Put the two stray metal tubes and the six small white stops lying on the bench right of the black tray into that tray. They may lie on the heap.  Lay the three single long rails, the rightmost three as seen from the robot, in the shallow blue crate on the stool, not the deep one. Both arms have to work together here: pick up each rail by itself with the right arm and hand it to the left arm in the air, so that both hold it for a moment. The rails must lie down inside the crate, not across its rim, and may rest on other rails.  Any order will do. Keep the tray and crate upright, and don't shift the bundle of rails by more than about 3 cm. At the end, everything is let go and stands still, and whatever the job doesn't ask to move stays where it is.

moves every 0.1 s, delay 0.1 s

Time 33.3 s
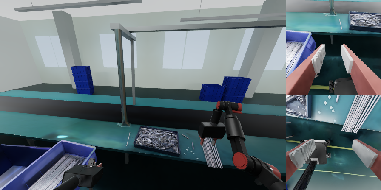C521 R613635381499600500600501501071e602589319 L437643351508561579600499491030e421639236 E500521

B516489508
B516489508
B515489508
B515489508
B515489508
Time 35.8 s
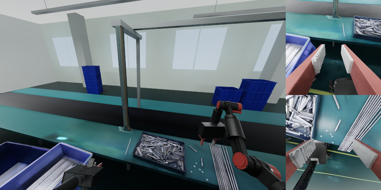C521 R609639377499600500600501500071e597593315 L434647349509561578599499490030e416643235 E500521

B516489508
B515489508
B515489508
B515489508
B515489507
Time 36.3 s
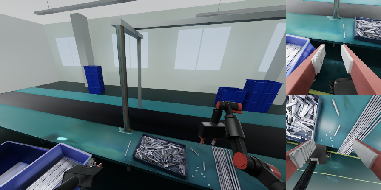C521 R611640375499600500600501500071e599594313 L435647346508561578599499490030e418643232 E500521

B516489508
B516489508
B516489508
B515489508
B515488508
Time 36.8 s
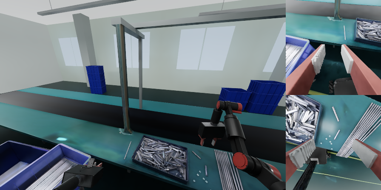C521 R611641378499600500600501499071e598595315 L435648350509561578599499489030e416644236 E500521

B515488508
B515488508
B516489508
B516489508
B516489508
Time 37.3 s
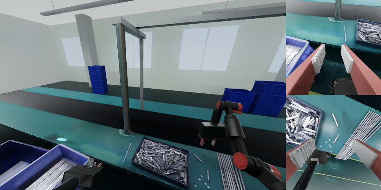C522 R610642376499600500600501500071e598596314 L434649348509561578599499489030e416645234 E500521

B516489507
B515489508
B515489508
B515489508
B515489508
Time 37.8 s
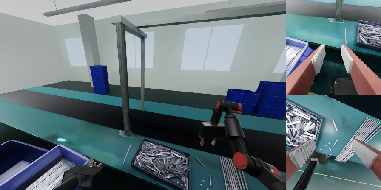C521 R607642374499600500600501500071e595596312 L431650346509561578599499489030e413646232 E500521

B515489508
B515489508
B515489508
B516489508
B516489507
